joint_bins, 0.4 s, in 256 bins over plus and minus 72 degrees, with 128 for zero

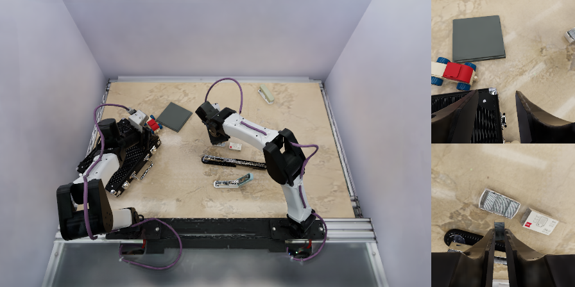R joints 43 122 99 -47 16 25, 355 -15 69, 41 1 -91, 24 -97 10, 11. L joints 10 77 36 9 43 23, 356 260 131, 72 -57 -40, -61 -79 1, 49. Camera -135 4 957, 47 0 -88, 0 -100 0

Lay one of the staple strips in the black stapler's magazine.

132 132 137 115 113 85 17 128 128 128 129 129 127 144
